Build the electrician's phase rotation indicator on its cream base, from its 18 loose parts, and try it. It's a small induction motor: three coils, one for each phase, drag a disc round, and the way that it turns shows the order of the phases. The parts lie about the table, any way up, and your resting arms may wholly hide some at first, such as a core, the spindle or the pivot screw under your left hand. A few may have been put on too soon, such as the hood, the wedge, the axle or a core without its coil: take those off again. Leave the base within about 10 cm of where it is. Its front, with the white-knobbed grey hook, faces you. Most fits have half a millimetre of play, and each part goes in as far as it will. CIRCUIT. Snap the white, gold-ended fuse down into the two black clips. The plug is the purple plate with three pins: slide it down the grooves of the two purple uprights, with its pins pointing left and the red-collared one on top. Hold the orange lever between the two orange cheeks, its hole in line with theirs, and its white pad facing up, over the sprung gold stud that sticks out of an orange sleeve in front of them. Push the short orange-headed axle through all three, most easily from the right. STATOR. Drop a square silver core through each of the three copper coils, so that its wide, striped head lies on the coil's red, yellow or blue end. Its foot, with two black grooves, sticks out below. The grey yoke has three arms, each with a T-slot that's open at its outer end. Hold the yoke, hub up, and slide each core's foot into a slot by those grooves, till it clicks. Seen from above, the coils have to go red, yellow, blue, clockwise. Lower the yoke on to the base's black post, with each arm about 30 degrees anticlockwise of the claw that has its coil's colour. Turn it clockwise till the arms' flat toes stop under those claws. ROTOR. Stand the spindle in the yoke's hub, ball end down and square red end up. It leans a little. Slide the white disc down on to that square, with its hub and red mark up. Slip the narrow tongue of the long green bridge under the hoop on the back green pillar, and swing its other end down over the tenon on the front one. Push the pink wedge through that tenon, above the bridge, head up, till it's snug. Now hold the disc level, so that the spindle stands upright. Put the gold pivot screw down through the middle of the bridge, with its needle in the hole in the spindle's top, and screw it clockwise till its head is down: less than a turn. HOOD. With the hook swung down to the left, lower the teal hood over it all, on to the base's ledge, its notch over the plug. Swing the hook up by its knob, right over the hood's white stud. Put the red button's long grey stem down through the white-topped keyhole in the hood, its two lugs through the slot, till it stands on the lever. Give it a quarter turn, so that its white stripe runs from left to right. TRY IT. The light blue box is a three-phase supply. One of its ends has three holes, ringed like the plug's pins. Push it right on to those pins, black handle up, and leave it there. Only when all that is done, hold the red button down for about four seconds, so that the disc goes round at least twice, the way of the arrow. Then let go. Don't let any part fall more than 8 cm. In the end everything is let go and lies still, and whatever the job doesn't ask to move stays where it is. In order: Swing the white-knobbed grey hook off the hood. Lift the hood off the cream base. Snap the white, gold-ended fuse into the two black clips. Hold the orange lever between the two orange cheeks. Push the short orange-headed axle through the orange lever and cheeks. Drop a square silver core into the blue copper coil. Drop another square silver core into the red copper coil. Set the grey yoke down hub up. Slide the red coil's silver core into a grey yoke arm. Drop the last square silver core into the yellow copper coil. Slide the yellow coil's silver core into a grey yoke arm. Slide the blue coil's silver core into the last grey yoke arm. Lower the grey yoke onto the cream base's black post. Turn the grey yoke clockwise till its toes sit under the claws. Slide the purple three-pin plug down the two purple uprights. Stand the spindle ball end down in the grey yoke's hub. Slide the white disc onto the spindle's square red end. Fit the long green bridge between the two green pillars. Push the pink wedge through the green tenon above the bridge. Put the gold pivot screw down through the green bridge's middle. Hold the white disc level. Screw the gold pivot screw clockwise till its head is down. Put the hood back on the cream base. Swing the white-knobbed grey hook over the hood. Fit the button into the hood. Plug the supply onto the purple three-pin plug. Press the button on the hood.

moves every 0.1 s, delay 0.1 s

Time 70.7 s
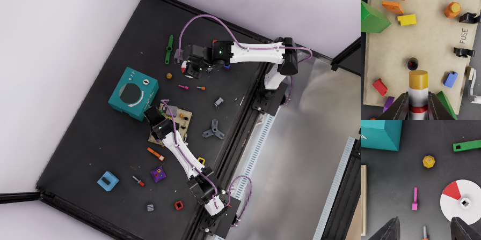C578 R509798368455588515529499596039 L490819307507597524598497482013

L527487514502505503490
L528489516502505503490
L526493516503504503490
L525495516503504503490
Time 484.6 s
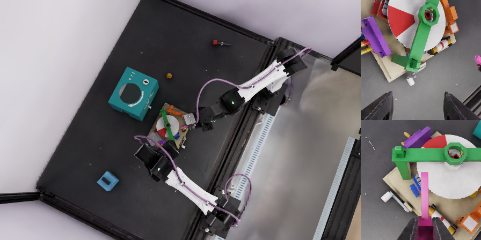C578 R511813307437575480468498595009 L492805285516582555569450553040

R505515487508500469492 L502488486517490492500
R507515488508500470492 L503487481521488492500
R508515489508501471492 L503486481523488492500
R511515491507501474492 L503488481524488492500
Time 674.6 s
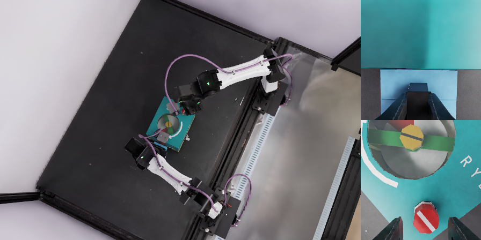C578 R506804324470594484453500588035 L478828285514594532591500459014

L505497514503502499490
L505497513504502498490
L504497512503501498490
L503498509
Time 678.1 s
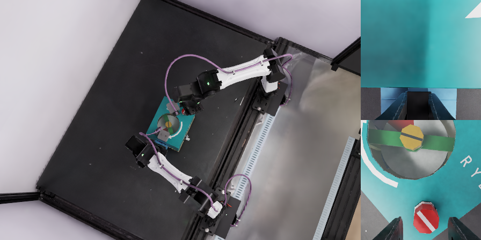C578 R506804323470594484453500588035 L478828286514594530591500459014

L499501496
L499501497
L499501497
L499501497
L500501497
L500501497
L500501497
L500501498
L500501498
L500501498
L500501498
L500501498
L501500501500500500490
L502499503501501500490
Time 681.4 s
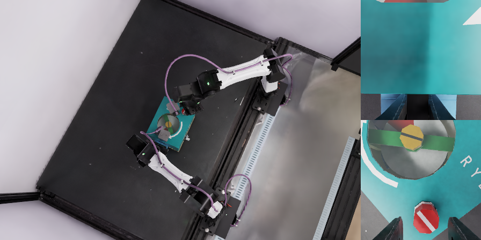C578 R506804323470594484453500588035 L479828287513594530591500458014

L502497505503501499490
L502497505503501499490
L501499502502500499522
L500500499500500500522
L498492497500500500520
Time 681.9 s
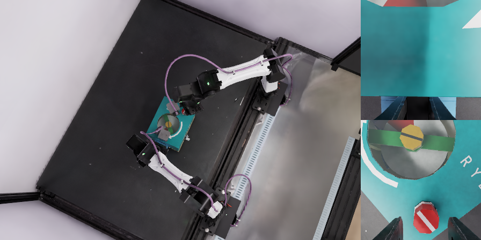C578 R506804323470594484453500588035 L480827289516593534591500458033

L493487487496499502500
L489480483495498504500
L487473481495498505500
L486469481499497506500
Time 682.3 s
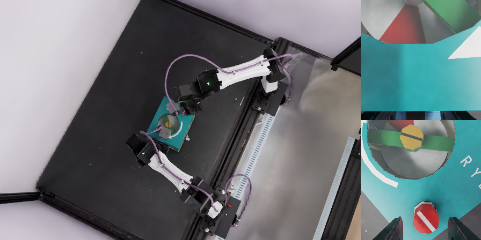C578 R506804323470594484453500588035 L481825290518592536590499457034

L485466481502495507500
L485467483505494508500
L485468486506494508500
L487468488506494508500
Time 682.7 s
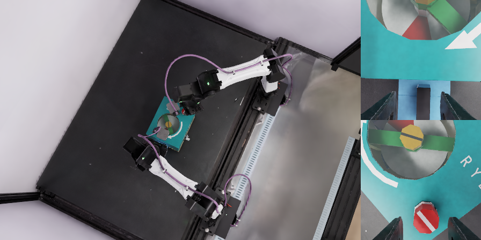C578 R506804323470594484453500588035 L479814289514588545592506461034

L488470489504493506500
L488466491504493507500
L487462493505492507500
L486469491502492506500
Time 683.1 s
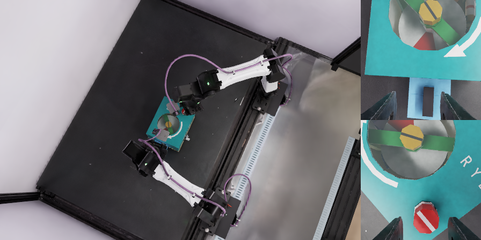C578 R506804323470594484453500588035 L478805290510583554592513463034

L487480489499493505500
L489492487496493503500
L490500486494494502500
L489501485494494503500
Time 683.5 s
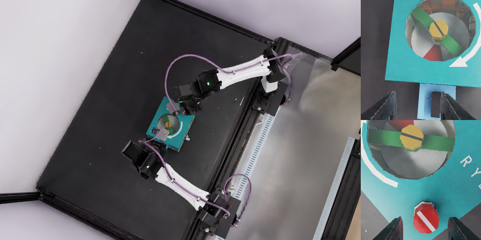C578 R506804324470594484453500588035 L478800291509580559592516465034

L489500485494494503500
L489500486494494503500
L491500489494495504500
L493500493495497504500
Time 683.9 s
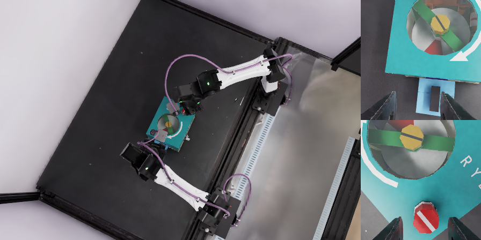C578 R506804324470594484453500588035 L476800288507582557594514468034

L495500495497498504500
L497500497498499502500
L498501499
hold
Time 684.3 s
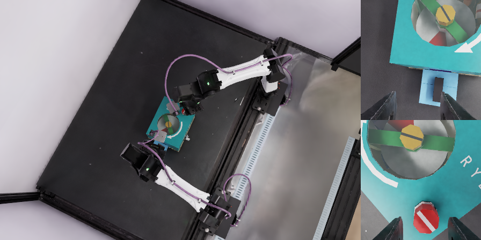C578 R506804324470594484453500588035 L475799287503584554594516469034

hold
hold
hold
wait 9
R500502501500500500465
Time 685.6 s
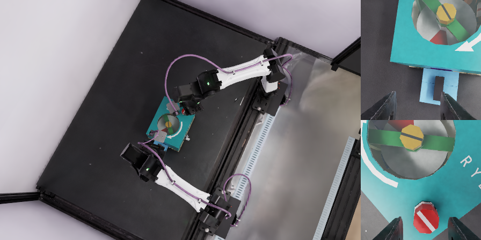C578 R506804324470594484453500588035 L475799287503584554594516469034

R500503502500500500465
R500505502500500500481
R500507502
R499508502
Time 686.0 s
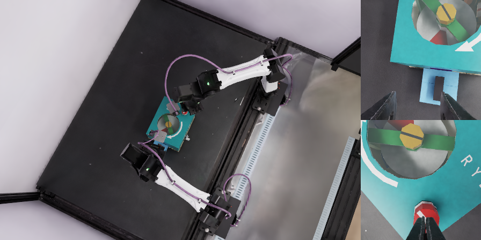C578 R507805324471594484453500588000 L475799287503584554594516469034

R498507501
R497507501
R497507501
R499510502501500501500
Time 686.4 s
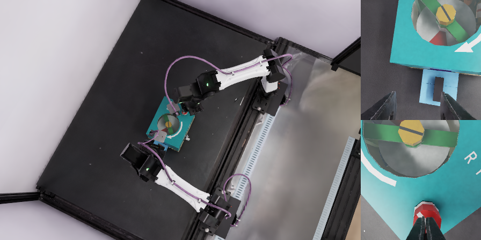C578 R507808324471595484453500588000 L475800287503584555594516469034

R500511502501500500500
R501510502
R501509502501500499500
R504511503501500497500
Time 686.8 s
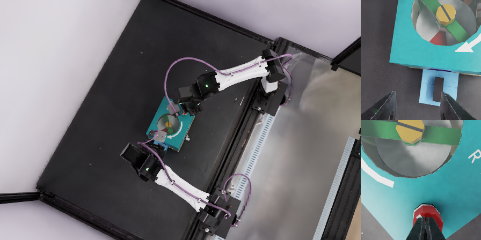C578 R507810324471595485453500588000 L475800287504584554594516469034

R505512503501500496500
R506514504502500496500
R507514504502500495500
R507515504502500495500
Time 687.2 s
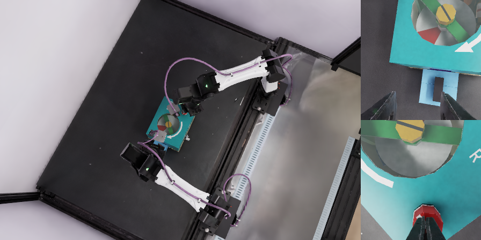C578 R507810324472595485453500588000 L475800287504584554594516469034

R507515504502500495500
R507514504502500495500
R507514504502500495500
R507514504502500495500
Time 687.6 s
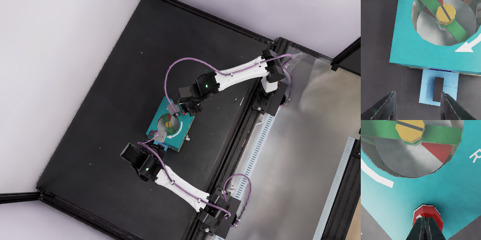C578 R507810324472595484453500588000 L475800287504584554594516469034

R507514504502500495500
R507514504502500495500
R507514504502500495500
R507514504502500495500
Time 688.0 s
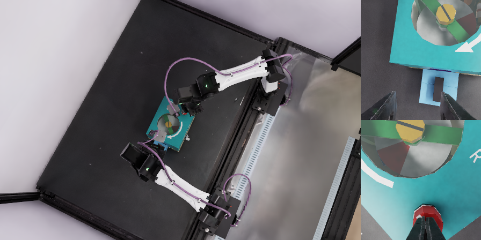C578 R507810324472595484453500588000 L475800287504584555594516469034

R507514504502500495500
R507514504502500495500
R507514504502500495500
R507514504502500495500
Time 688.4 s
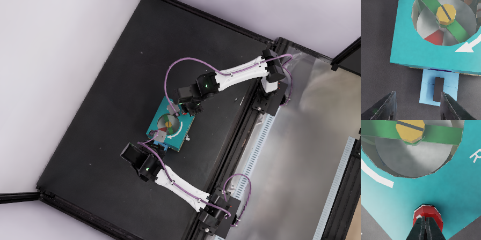C578 R507810324472595484453500588000 L475800287503584555594516469034

R507514504502500495500
R507514504502500495500
R507514504502500495500
R507514504502500495500
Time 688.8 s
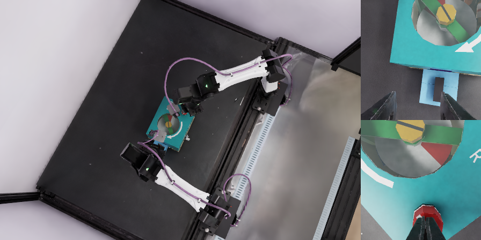C578 R507810324472595484453500588000 L475800287503584555594516469034

R507514504502500495500
R507514504502500495500
R507514504502500495500
R507514504502500495500
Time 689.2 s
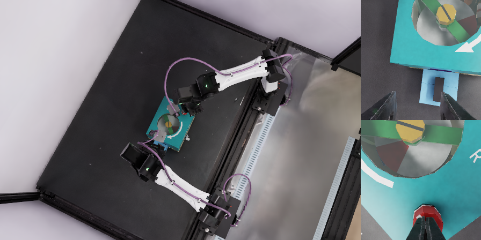C578 R507810324472595484453500588000 L475800287503584555594516469034

R507514504502500495500
R507514504502500495500
R507514504502500495500
R507514504502500495500
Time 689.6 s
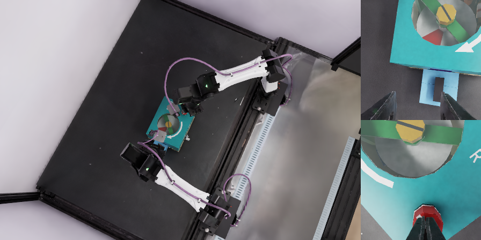C578 R507810324472595484453500588000 L475800287503584555594516469034

R507514504502500495500
R507514504502500495500
R507514504502500495500
R507514504502500495500
R507514504502500495500
R507514504502500495500
R507514504502500495500
R507514504502500495500
R507514504502500495500
R507514504502500495500
R507514504502500495500
R507514504502500495500
R507514504502500495500
R507514504502500495500
R507514504502500495500
R507514504502500495500
R507514504502500495500
R502504502501500499500
R497493501500500502500
R497486501
R497478501
R498470501
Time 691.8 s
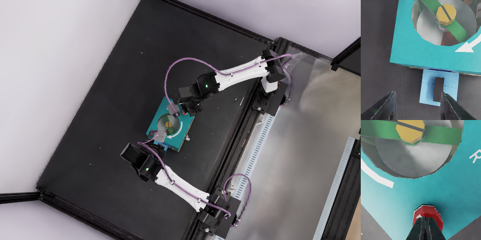C578 R507809324471595484453500588000 L475800287503584555594516469034

R499465501
R500467502
R501471502
R502481502
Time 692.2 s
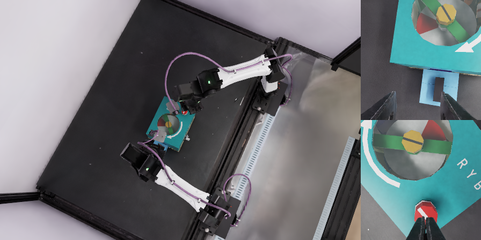C578 R506799323469594484453500588000 L475800287503584555594516469034

R502490502
R502495502
R500495502
R498494501
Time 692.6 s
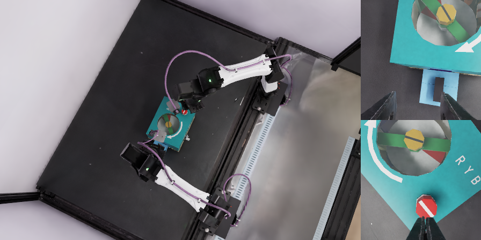C578 R507798324471594484453500588000 L475800287503584555594516469034

R497494501
R497494501
R497495501
R498497501
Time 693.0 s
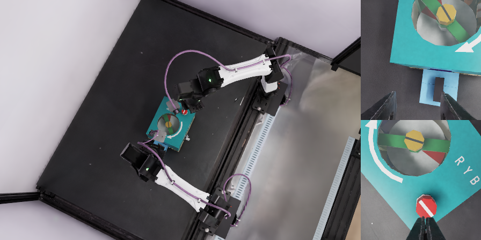C578 R507797323471594484453500588000 L475800287503584555594516469034

R499498501
hold
hold
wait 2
R505500508500502501540 L502499496500497500516
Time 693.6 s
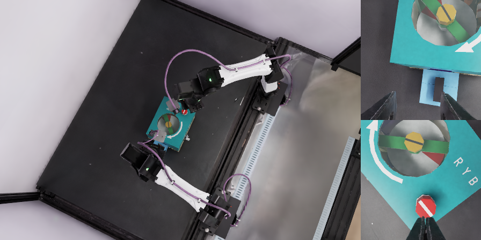C578 R506796324470594484453500588000 L475800287503584555594516469034

R511499514500504501540 L504497491499495499516
R521498525500508501540 L506496485499490498510
R529493532499511502512 L509495480498486498500
R527487528499511505507 L511494480498486498500
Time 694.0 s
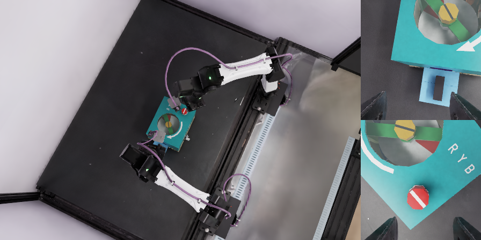C578 R511799330473595487457500590049 L475800285502584555596514475050

R526485529498513506500 L509493480497484499500
R526489529498515505500 L507495480497483498500
R528495532498516503500 L507499479496481497500
R530496534499517503500 L507499478496480497500
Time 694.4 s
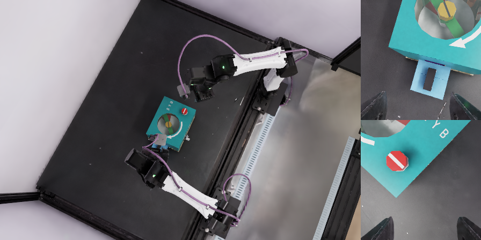C578 R518795338469594489466500594049 L478797282497584554598513485050

R531495534499517503500 L507498478496480497500
R530495531499516503500 L506498479496480497500
R528496529499514502500 L507498477496479497500
R526499525499512501500 L508500476495478496500
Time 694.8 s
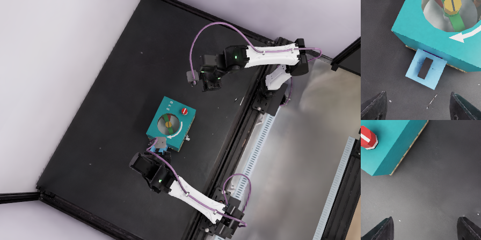C578 R527792351464593495483499598049 L479795277490585552599509503050

R523503519499509499500 L508501476495480496500
R517505510499506498500 L508500476495480496500
R512505503499503498500 L509502475495481495500
R508506499 L510504476495483495500
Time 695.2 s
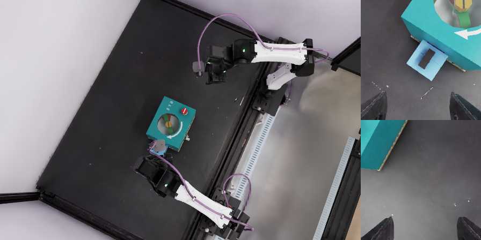C578 R530791356463593497489499599049 L480793273484586549598508518050

R507506499 L510504478495486496500
R507506499 L509505480495488497500
R507506499 L509505481495489497500
R506504499 L509505481496490497500
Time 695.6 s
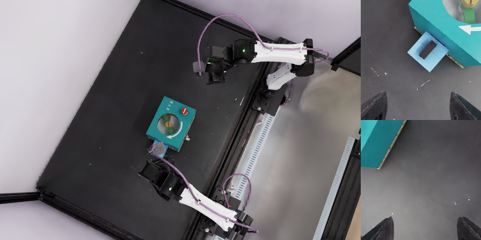C578 R531792356464593497489499599049 L481792269481586547596506529050

R503501499 L509505481496490497500
L509505482496491497500
L508506485496494498500
L507506488496495498500
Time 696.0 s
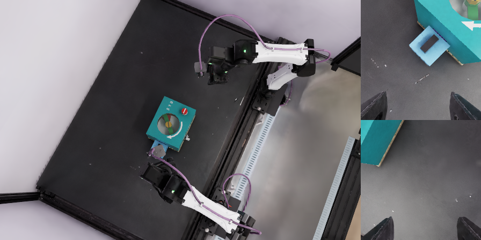C578 R532792356464593497490499600049 L482791267479587545593504535050

L506507489496496498500
L506507490496497498500
L506507491496497499500
L505507491496497499500
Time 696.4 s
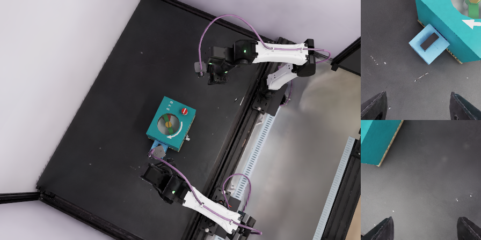C578 R532793356464593497490500600049 L483792266479587544593504536050

L505505492497498499500
L503503495
L502501498
hold
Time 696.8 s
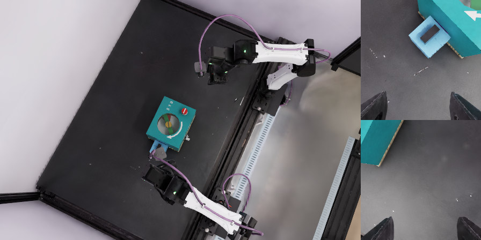C578 R532793356464593497490500600049 L484793264479589541592504538050

hold
hold
hold
hold
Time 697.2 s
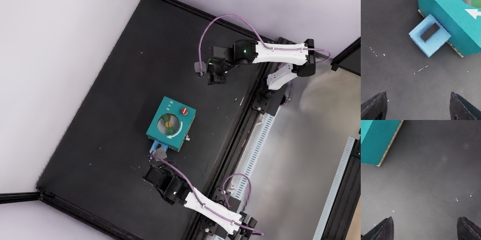C578 R532793356464593497490500600049 L484793264479589541592504538050

hold
hold
hold
hold
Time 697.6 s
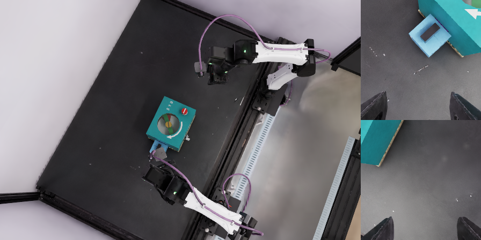C578 R532793356464593497490500600049 L484793264479589541592504538050

hold
hold
hold
hold
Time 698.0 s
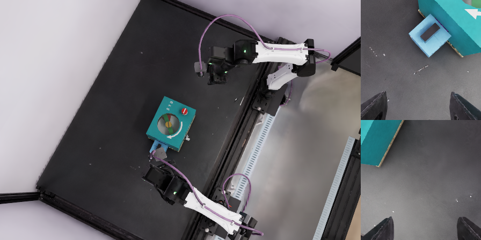C578 R532792356464593497490500600049 L484793264479589541592504538050

done
